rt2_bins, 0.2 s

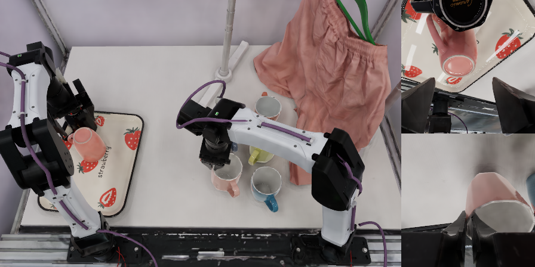R 206 8 119, 22 -1 -98, -22 -97 -4, 7. L 320 396 152, 10 -1 -99, 53 -85 7, 83. Camera -170 17 948, 50 3 -87, 1 -100 -3

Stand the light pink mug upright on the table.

0 128 128 127 127 129 128 255 128 128 127 130 129 128 0
